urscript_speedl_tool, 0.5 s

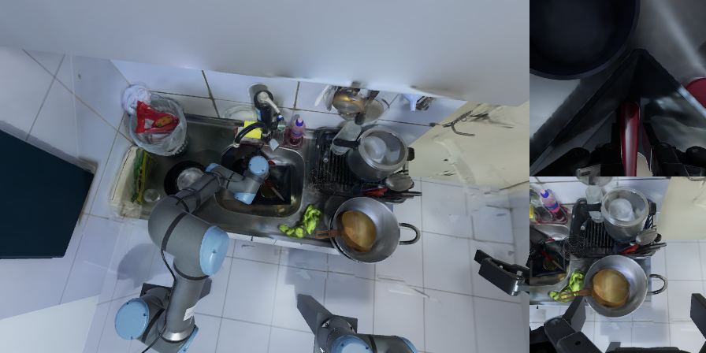R 437 508 1, 5 87 49, 99 1 -12, 88. L -12 1275 391, 4 99 15, 73 -13 67, 21. Camera 1312, 0 96 29, 100 0 0

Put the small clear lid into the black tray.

speedl(in_tool([0.000, 0.000, 0.000, 0.00, 0.00, 0.00]), a=5) # right
rq_move(0) # right
speedl(in_tool([0.005, 0.004, -0.050, 0.00, 0.00, 0.00]), a=5) # left
rq_move(173) # left
